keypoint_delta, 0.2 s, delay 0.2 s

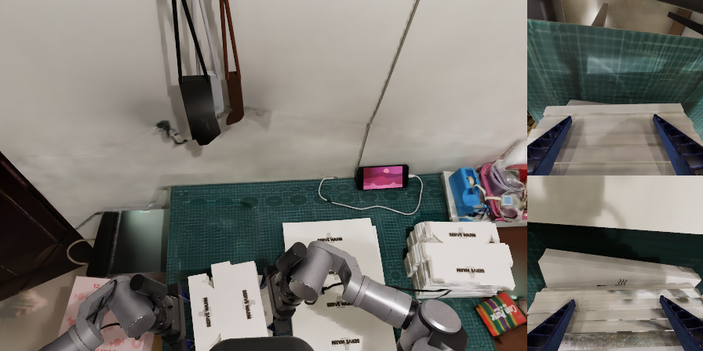R 17 1173 267, -29 96 -5, 19 0 -98, 103. L -184 1175 228, 29 96 5, -17 0 98, 103. Camera 1236, 1 87 50, 100 -1 0

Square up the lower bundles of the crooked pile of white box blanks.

R505526500488495499487495499 L494526498511495504514495504
